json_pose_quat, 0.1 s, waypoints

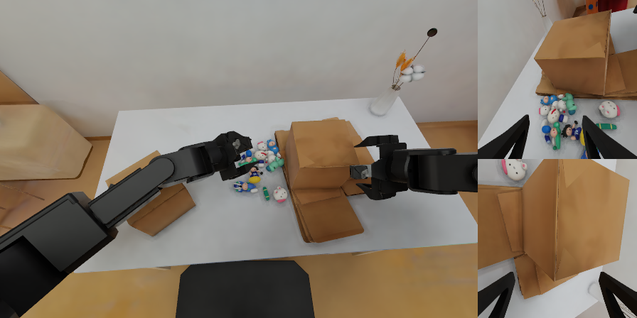R 465 -277 207, 50 24 -83, 85 7 53, 91. L 510 -7 200, 45 -78 -43, -88 -32 -34, 59. Base. Camera 220 24 672, 50 0 -87, 0 -100 0
{"right": {"position": [0.465, -0.277, 0.207], "rotation": [0.115, 0.628, 0.722, 0.267], "gripper": 0.091}, "left": {"position": [0.510, -0.007, 0.200], "rotation": [0.173, 0.636, -0.557, 0.505], "gripper": 0.059}, "base": [0.000, 0.000, 0.000]}

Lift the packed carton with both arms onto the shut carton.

{"right": {"position": [0.495, -0.317, 0.207], "rotation": [0.101, 0.609, 0.724, 0.306], "gripper": 0.081}, "left": {"position": [0.520, -0.027, 0.190], "rotation": [0.134, 0.596, -0.596, 0.521], "gripper": 0.060}, "base": [0.000, 0.000, -0.001]}
